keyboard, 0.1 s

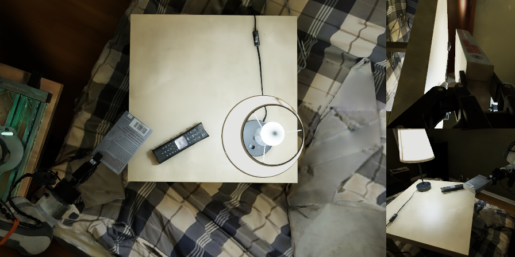R -283 1391 -11, 67 5 74, 2 -100 5, 30. Camera 1895, 0 100 6, 100 0 0

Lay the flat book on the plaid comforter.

> a2 r1 s12 x30
